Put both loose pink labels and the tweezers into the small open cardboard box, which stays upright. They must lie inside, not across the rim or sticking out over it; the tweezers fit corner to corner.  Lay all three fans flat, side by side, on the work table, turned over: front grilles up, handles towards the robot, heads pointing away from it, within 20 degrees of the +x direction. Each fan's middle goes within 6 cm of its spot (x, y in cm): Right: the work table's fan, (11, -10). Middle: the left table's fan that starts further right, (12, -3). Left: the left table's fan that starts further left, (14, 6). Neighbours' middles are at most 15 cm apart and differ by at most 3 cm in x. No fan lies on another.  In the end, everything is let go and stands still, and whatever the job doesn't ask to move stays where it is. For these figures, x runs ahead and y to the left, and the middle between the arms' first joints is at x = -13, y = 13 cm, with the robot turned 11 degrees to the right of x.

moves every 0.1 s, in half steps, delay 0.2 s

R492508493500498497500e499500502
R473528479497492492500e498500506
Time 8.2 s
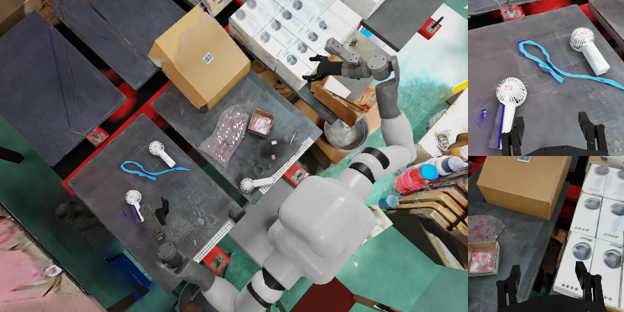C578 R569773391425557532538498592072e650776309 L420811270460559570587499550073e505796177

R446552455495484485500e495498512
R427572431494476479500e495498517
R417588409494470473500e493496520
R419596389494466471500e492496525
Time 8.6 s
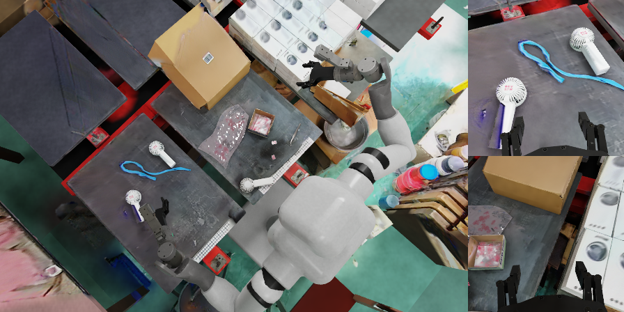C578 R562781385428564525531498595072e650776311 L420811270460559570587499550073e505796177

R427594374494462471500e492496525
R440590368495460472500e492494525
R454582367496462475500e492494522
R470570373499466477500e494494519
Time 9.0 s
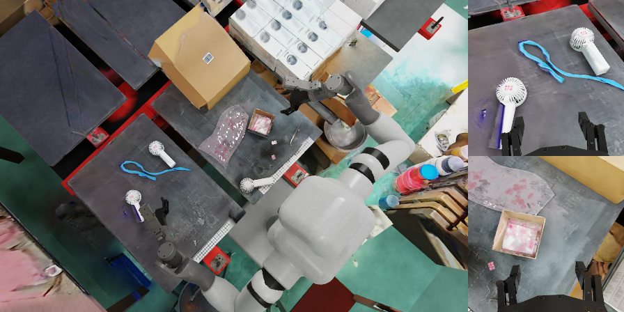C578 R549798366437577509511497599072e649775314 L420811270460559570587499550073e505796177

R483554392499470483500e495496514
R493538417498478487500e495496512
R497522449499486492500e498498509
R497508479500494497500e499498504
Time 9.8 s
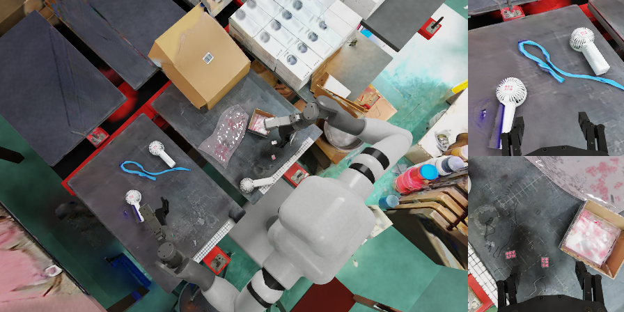C578 R542816335454588491481500598072e647774319 L420811270460559570587499550073e505796177

hold
R500500500500500500460
R500500500500500500460
R500500500500500500470
R500500500500500500489
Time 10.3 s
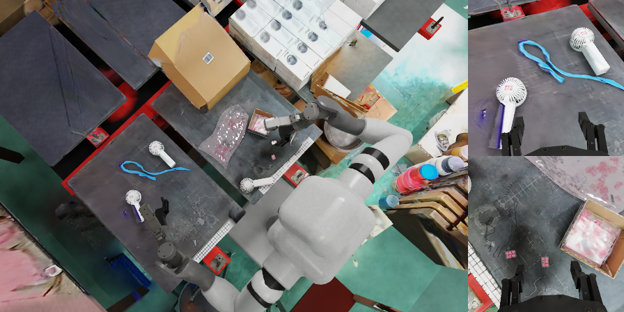C578 R542816335454588491481500598060e647774319 L420811270460559570587499550073e505796177

hold
hold
hold
hold
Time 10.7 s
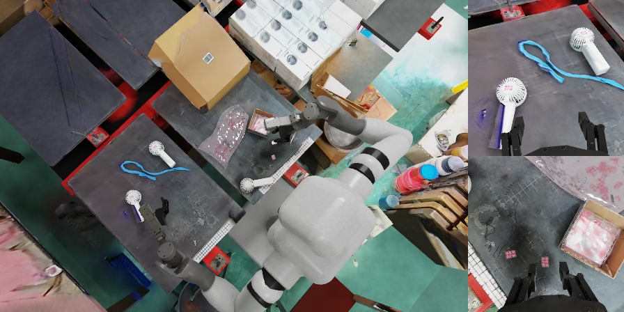C578 R542816335454588491481500598031e647774319 L420811270460559570587499550073e505796177

R500512500
R500522500
R500528497500498500500
R501526496e507490504
R501524496e508486507
R504522498
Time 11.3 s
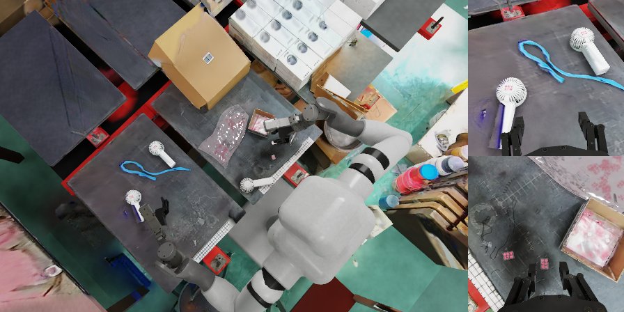C578 R542819335453588491480499598031e647774318 L420811270460559570587499550073e505796177

R503516497
R501516498
R500516500500498500500
R501516498
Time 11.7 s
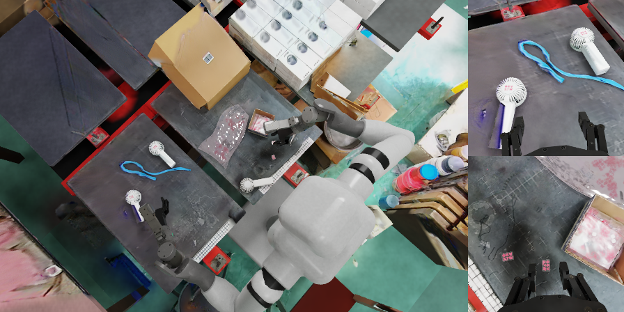C578 R542823335453588491480499598031e648773318 L420811270460559570587499550073e505796177

R501514498
R501514498
R500512500
R500512500e500496506
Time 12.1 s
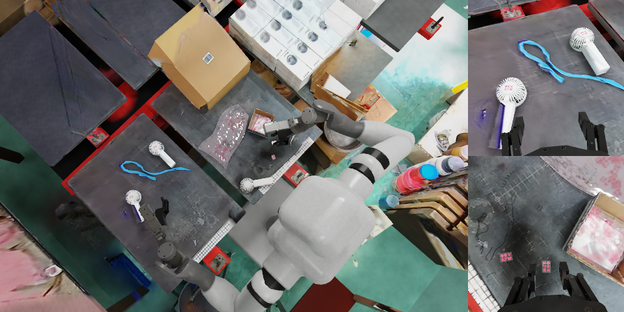C578 R542825335453588491479499598031e648773317 L420811270460559570587499550073e505796177

R500510500e500496506
R501510498
R501512498
R501512498498498499500
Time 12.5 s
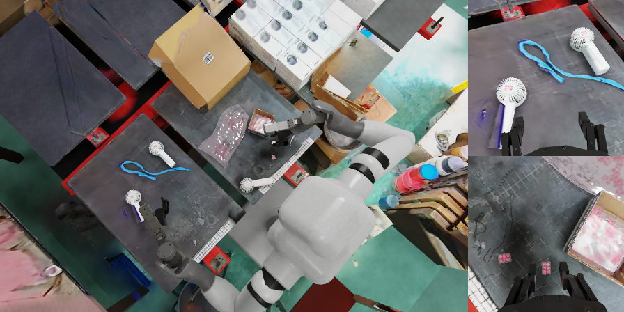C578 R542827335453588491479499598031e649773317 L420811270460559570587499550073e505796177

R501512498
R500510500
R500508500
R500510500
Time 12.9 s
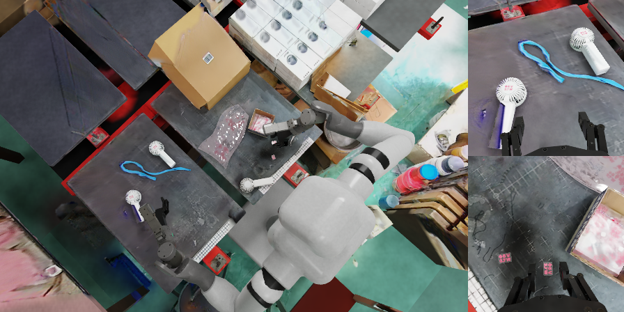C578 R542829334454588490478500598031e649773317 L420811270460559570587499550073e505796177

R500508500
R500504500
hold
hold
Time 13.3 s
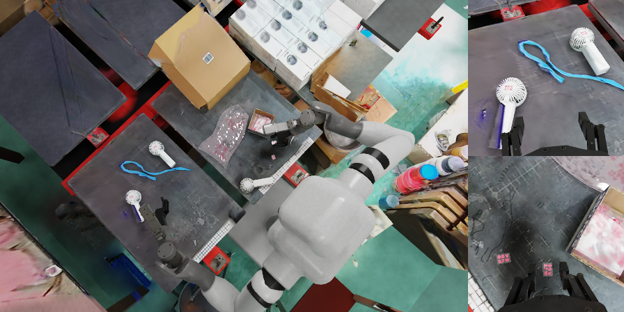C578 R542830334454588490478500598031e648773317 L420811270460559570587499550073e505796177

hold
R500506500
R500510500
R500510500
R500510500
R500510500
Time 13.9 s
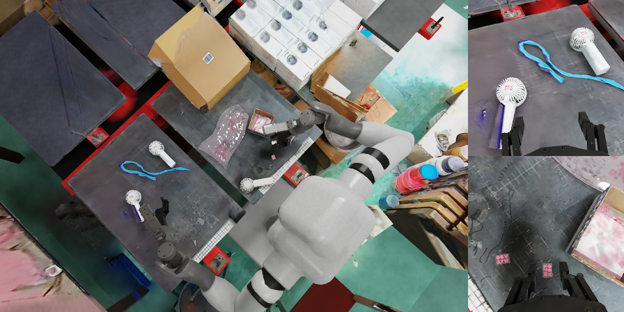C578 R542831335454588490478500598031e648774317 L420811270460559570587499550073e505796177

R500510500
R500510500500502500500
R500510500
R501510498
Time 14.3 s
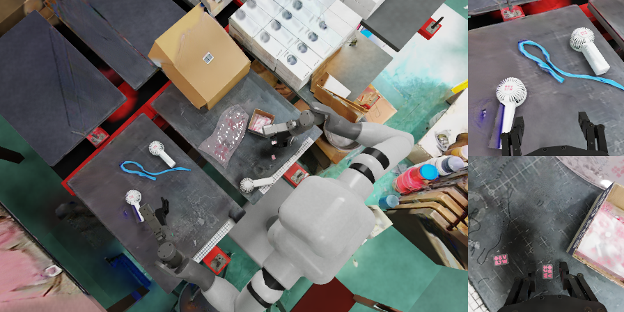C578 R542833335454588490479500598031e648774316 L420811270460559570587499550073e505796177

R501510498
R501510498
R501508498
R503508500
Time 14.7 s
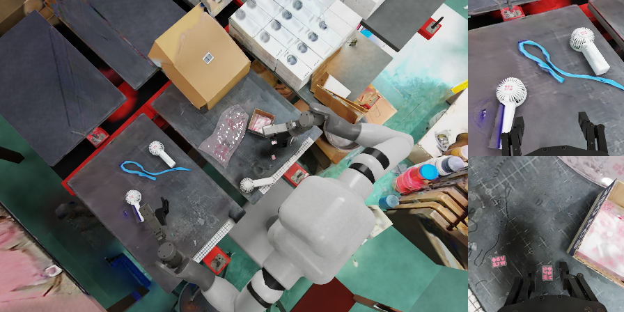C578 R542834335454588490479500598031e648775316 L420811270460559570587499550073e505796177

R504508498
R504508498
R504508498
R504508498
R504508498
R504508498
R504508498
R504508498
R504508498
R504508498
R504508498
R504508498
R504508498500502497484
R504508498500502497484
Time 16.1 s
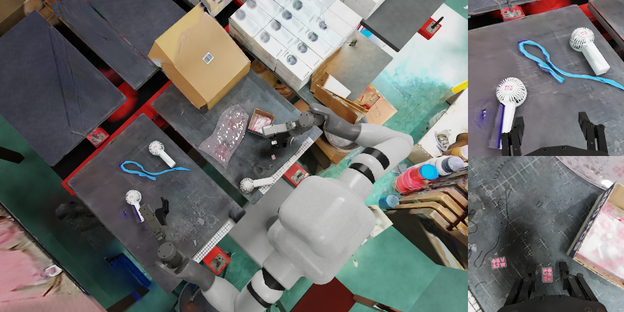C578 R541834335453588490479500598030e648775315 L420811270460559570587499550073e505796177

R504508501500502500489
R503506503
R504492501
R504480501
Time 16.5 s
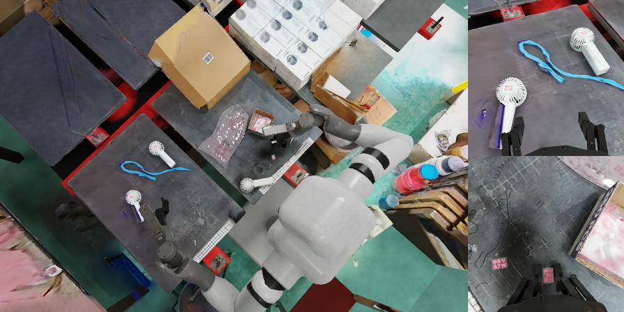C578 R541835334453588490479500598015e648775315 L420811270460559570587499550073e505796177

R500470500
R497466500
R497464500
R496466499
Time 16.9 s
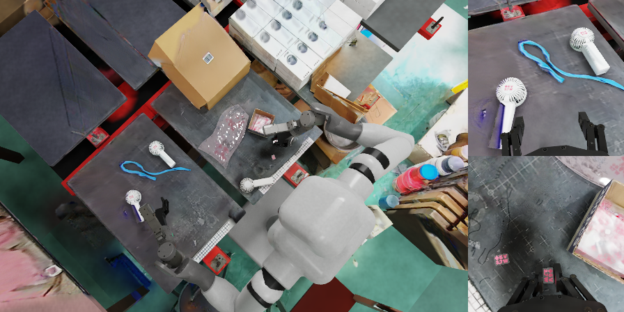C578 R543832334454588491480500598014e649774316 L420811270460559570587499550073e505796177

R496468499
R496466499
R496464502
R494464500
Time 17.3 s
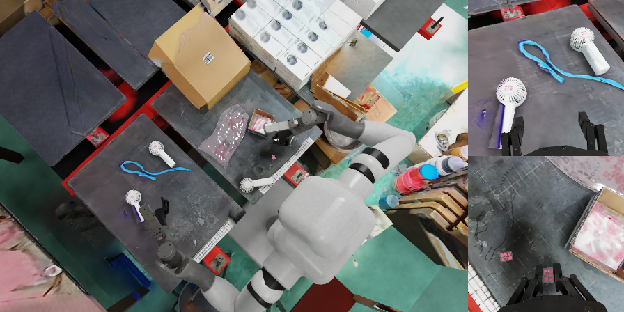C578 R543826334454588490480500598014e649773317 L420811270460559570587499550073e505796177

R496464499
R496468499
R497480500
R497490500
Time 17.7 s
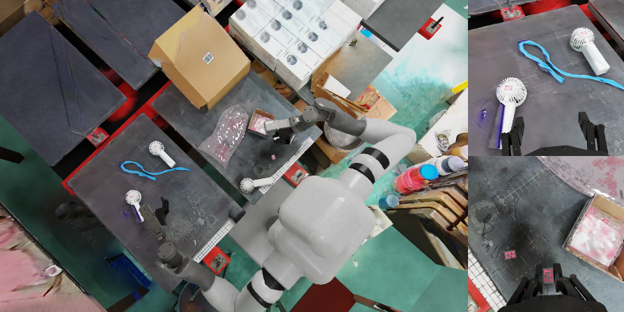C578 R543821334454588490480500598014e649771319 L420811270460559570587499550073e505796177

R497494497
R497494497
R497494497
R497496497
R498496499
hold
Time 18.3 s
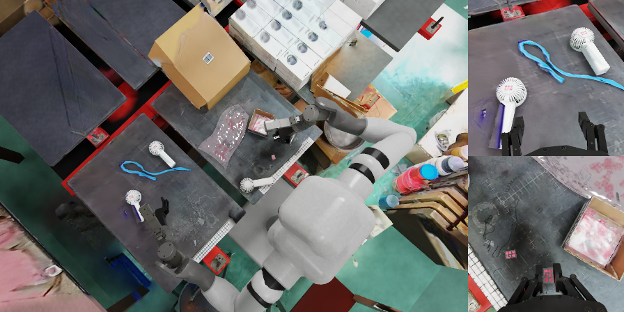C578 R542819335454588491480500598014e649771320 L420811270460559570587499550073e505796177

hold
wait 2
R492502509e492504509
R475504531e473514522
R454506561500502503500e451522534
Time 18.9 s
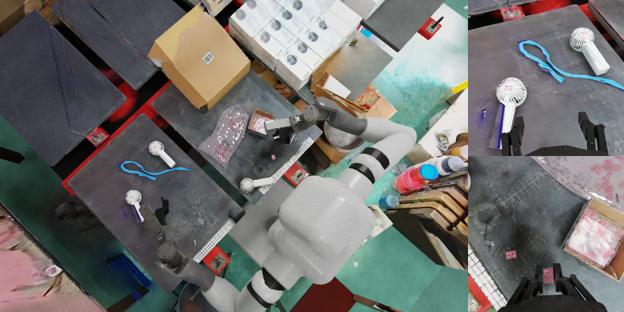C578 R542818335453588491480500598014e648771321 L420811270460559570587499550073e505796177

R437502578499502507500e438524544
R434498581e431520548
R442494572e435512544
R458492548e454504531
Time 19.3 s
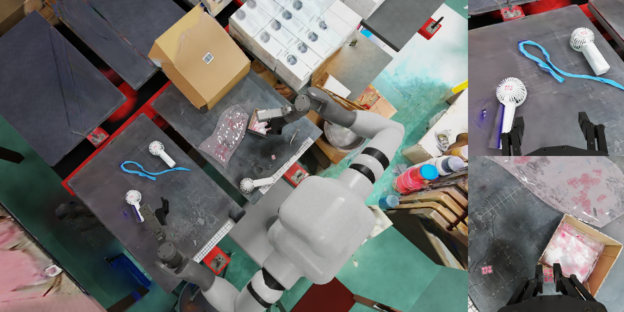C578 R533819346452587490480500598014e640774327 L420811270460559570587499550073e505796177

R480494523e480502514
R495498506
hold
hold
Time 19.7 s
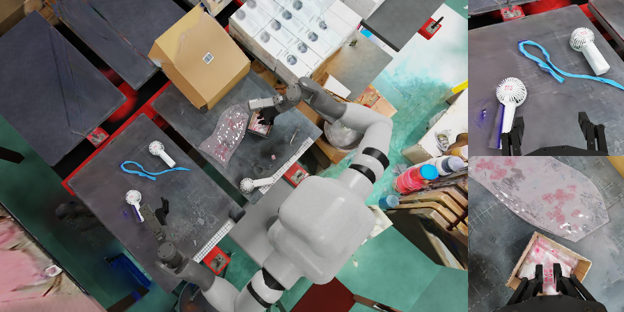C578 R526818354451587490480500598014e632776332 L420811270460559570587499550073e505796177

hold
R500514500
R500526500
R501532498
R501532498e507492504
R500532500e509490505
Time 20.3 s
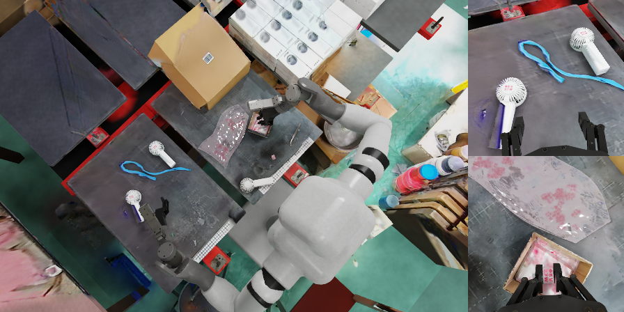C578 R526821354451586491480499598014e632776332 L420811270460559570587499550073e505796177

R503532503
R500528500
R501520498
R501512498500500500512
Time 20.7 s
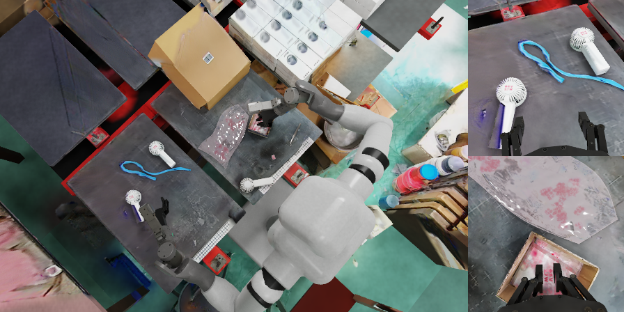C578 R526827354451587490480500598014e632776332 L420811270460559570587499550073e505796177

R501504498500500500512
R501502498500500500508
hold
hold
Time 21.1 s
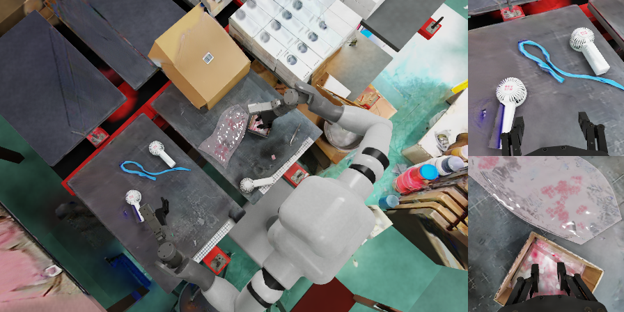C578 R526829354451586490480500598025e632777331 L420811270460559570587499550073e505796177

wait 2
R500488500500500500505
R500476500500500500505
R499468502
R499468502e504476520
R499468502e506474521
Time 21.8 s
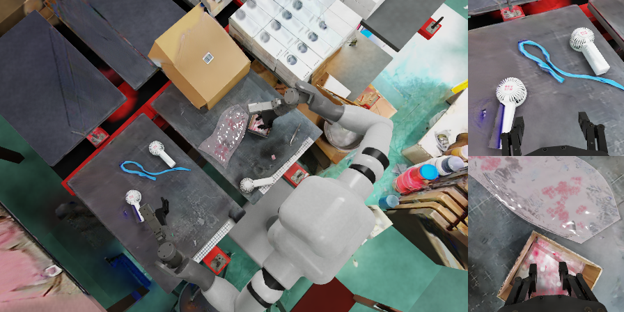C578 R526826354451587490480500598029e632776332 L420811270460559570587499550073e505796177

R502470504
R500468500
R500480500
R499492502
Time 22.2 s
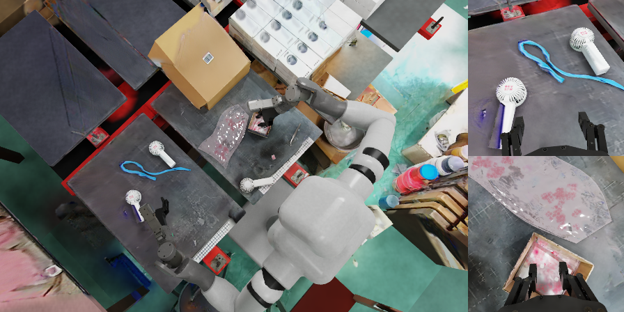C578 R526820354451587490480500598029e633772335 L420811270460559570587499550073e505796177

hold
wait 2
R497498495500498500500e497498503
R488498487502490501500e493498508
R477498475503482503500e487496512
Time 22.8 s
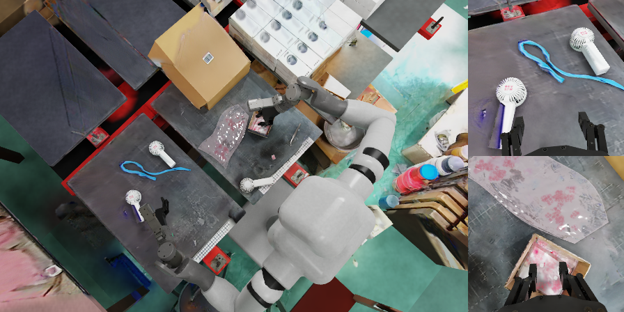C578 R526818354451586490480499598029e633771336 L420811270460559570587499550073e505796177

R468496464503474505500e481494515
R461496450505466507500e476492521
R458496442508462507500e470490525
R459496432510456506500e466486529
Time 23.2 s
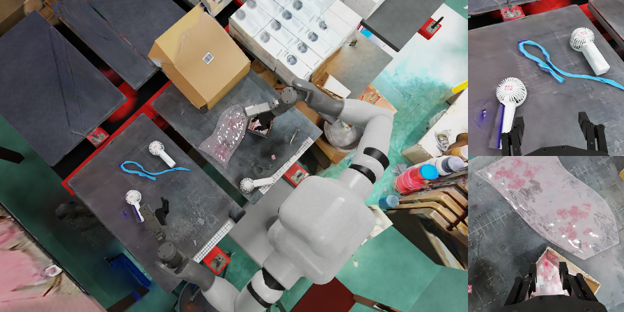C578 R521818348450585484465497594029e630770338 L420811270460559570587499550073e505796177

R464498426510450506500e464480532
R474502421510444506500e463476534
R485506423512442505500e461472532
R499512428513442501500e460466534
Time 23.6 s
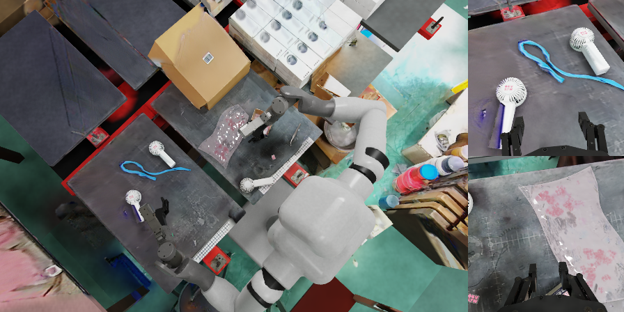C578 R513817333453584473436489576029e623767344 L420811270460559570587499550073e505796177

R513516434514442499500e461462532
R525520447513442498500e464458532
R538524456512442495500e466454529
R549528471515446492500e469452526
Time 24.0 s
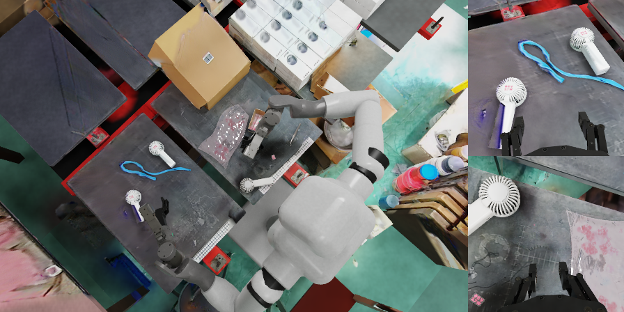C578 R514820317466586462411483542029e616761350 L420811270460559570587499550073e505796177

R556528485514450491500e473452524
R562526496512452489500e477452520
R564524509511456488500e480452517
R562522517511462488500e485454514
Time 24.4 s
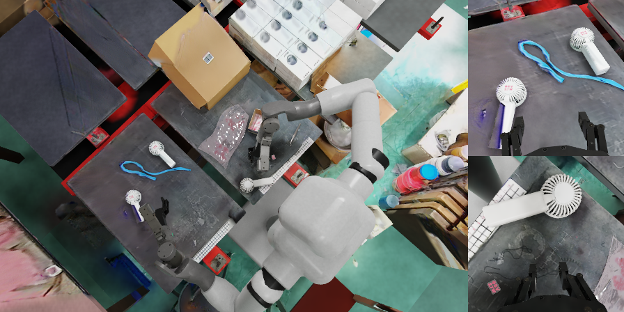C578 R523825311484590460401485507029e611753355 L420811270460559570587499550073e505796177

R558518522509468489500e488460511
R552514522509474489500e491464508
R546510524506480490500e495470506
R532506518504484493500e496478505
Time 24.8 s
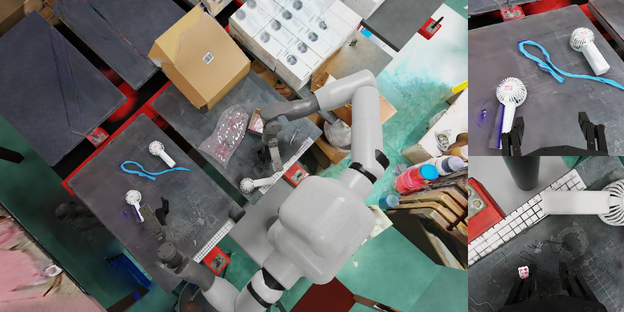C578 R537830313504593464403495476029e607743358 L420811270460559570587499550073e505796177

R518502513503492497500e497488503
R508500507e499494502
hold
hold
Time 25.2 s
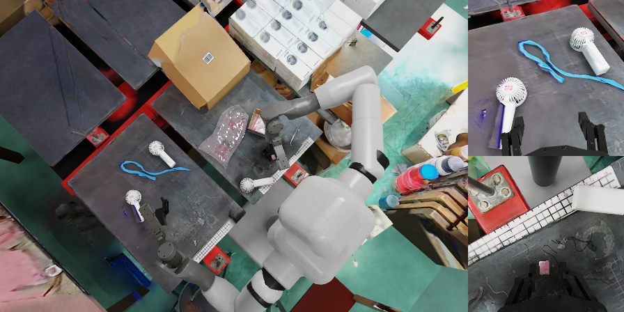C578 R543831316511594467406499467029e606739359 L420811270460559570587499550073e505796177

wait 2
R504508498
R505516497
R507518495
R504516498e485486502
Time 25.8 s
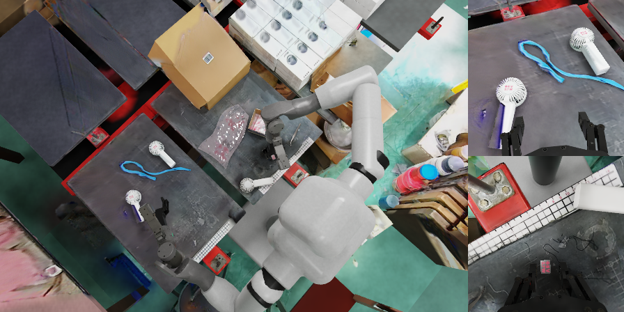C578 R543831316510594468406499467029e607739359 L420811270460559570587499550073e505796177

R501512498e480480504
R500508506
R500506503
R499506502
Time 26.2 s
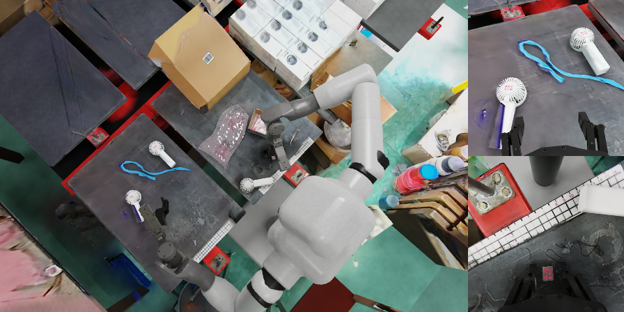C578 R544835316511594467406499467029e605737359 L420811270460559570587499550073e505796177

R499506502501500498485
R499508502501500498484e485486502
R500508503500502500489e487486502
R502504504
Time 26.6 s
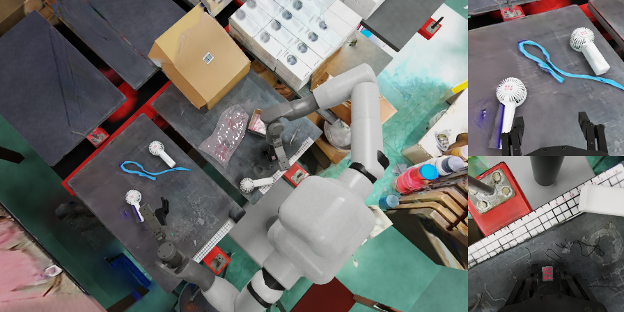C578 R544835315511594467406499466021e604737359 L420811270460559570587499550073e505796177

R507494504
R506480502
R500470500e499472502
R496468502e496468502
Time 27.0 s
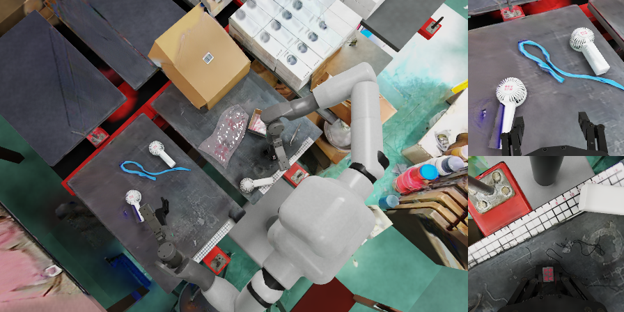C578 R544834316511594467406500467014e604735359 L420811270460559570587499550073e505796177

R499470504
R500474503
R499472502
R497470500e497472500
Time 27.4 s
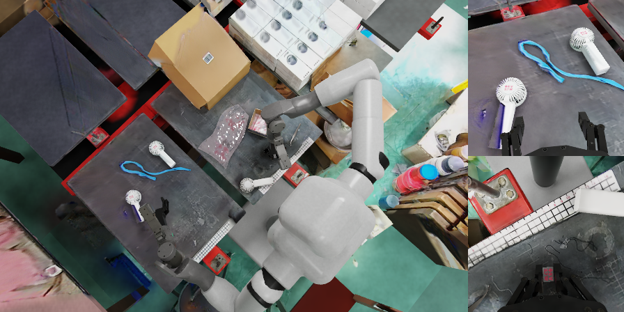C578 R544828316511594467406500467014e604730359 L420811270460559570587499550073e505796177

R497470500e497466500
R499470504
R499470502
R500472500
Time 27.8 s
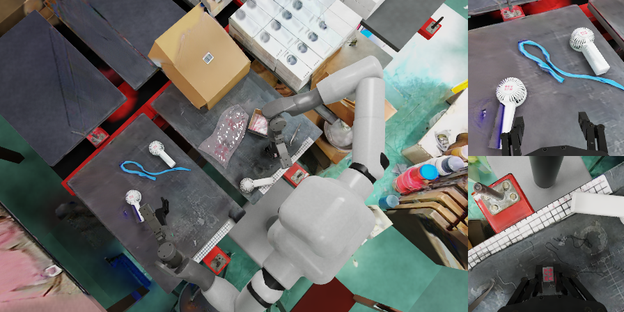C578 R544823316511594467406500467014e605726359 L420811270460559570587499550073e505796177

R497484500e496480499
R497494500e493484499
hold
hold
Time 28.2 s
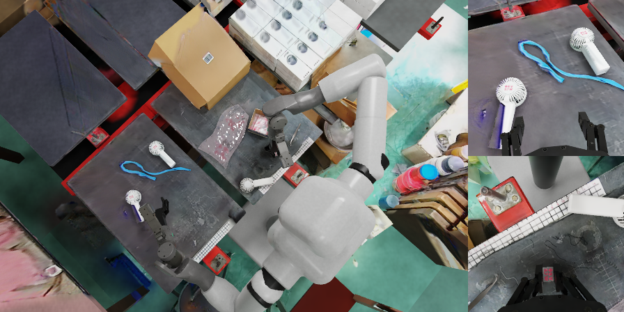C578 R544818316511594467406499467014e606723359 L420811270460559570587499550073e505796177

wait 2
R488502516501512498500e500500500
R457504564501542498500e503500500
R429506624504574498500e506500500
R425504668506592500500e510498498
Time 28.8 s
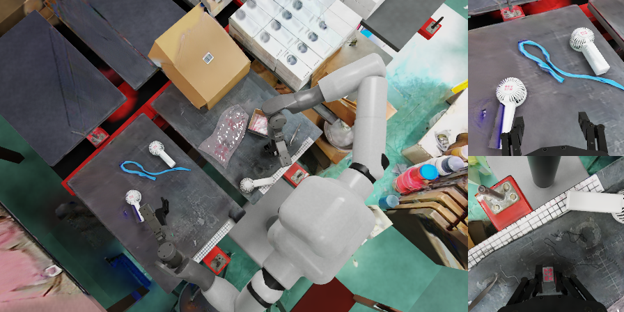C578 R542818318509594467403500475014e605722359 L420811270460559570587499550073e505796177

R440500668507586501500e511498499
R468498624507558501500e508500499
R489498555503524500500e503500500
R498500514
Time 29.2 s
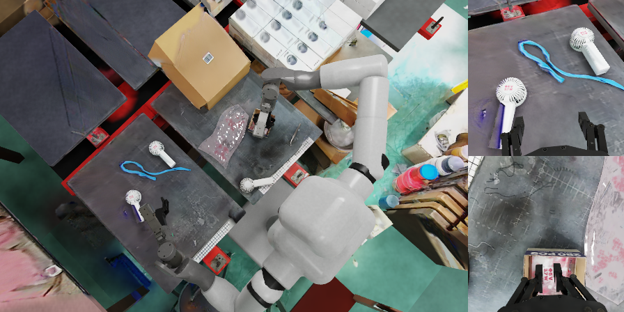C578 R529819347491595470405500530014e607722359 L420811270460559570587499550073e505796177

hold
hold
hold
R502512501
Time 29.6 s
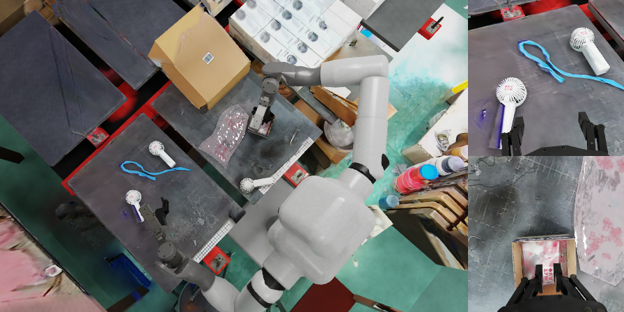C578 R528819351489595471407500536014e607722359 L420811270460559570587499550073e505796177

R503524500
R504532498
R504532498
R504532498
R504530498
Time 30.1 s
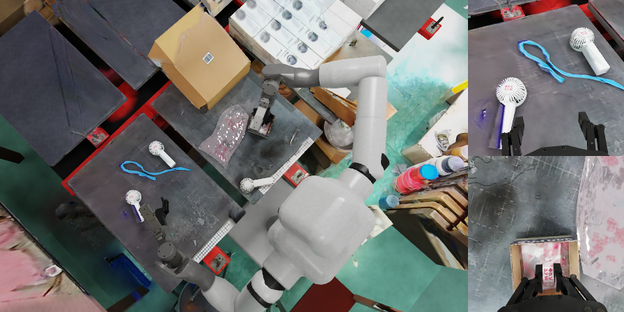C578 R528823351488595471407500537014e606723359 L420811270460559570587499550073e505796177

R504528498
R504522498
R503512500500500500512
R502504501500500500512
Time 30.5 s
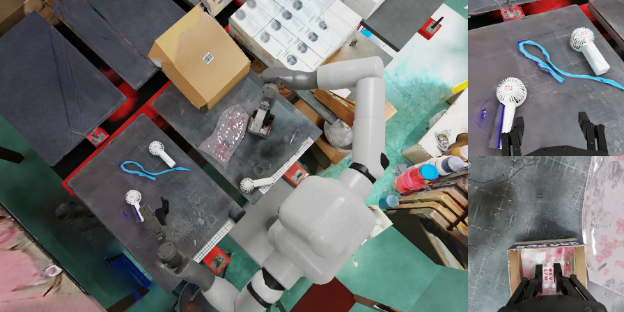C578 R529828351489595471407500537014e605725359 L420811270460559570587499550073e505796177

R500502503502500501508
hold
hold
hold
